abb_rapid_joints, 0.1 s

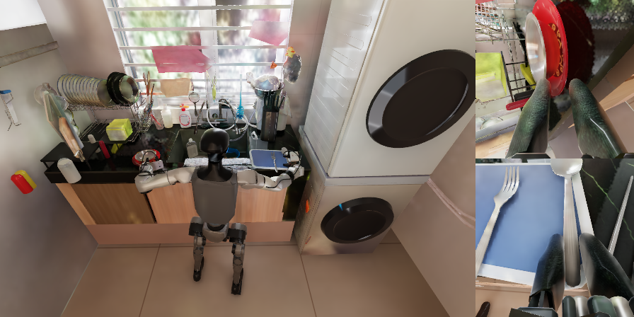R joints -32 -53 -12 52 18 16 49, 377 -377 20, 88 16 -45, 18 -98 0, 14. L joints 40 73 21 2 4 9 -4, 234 485 49, 78 46 -43, -38 -21 -90, 18. Camera -713 -182 886, 79 9 -61, 12 -99 0
T_ROB_R: MoveAbsJ [-32.1,-53.4,-12.1,52.3,17.6,15.7,49.4], vmax, fine, tool0;
T_ROB_R: g_MoveTo 13.7;
T_ROB_L: MoveAbsJ [40.1,72.8,20.9,2.1,4.0,9.0,-3.6], vmax, fine, tool0;
T_ROB_L: g_MoveTo 17.6;

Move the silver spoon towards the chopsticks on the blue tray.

T_ROB_R: MoveAbsJ [-31.9,-53.3,-12.3,51.5,17.8,16.1,49.3], vmax, fine, tool0;
T_ROB_R: g_MoveTo 0.0;
T_ROB_L: g_MoveTo 17.8;
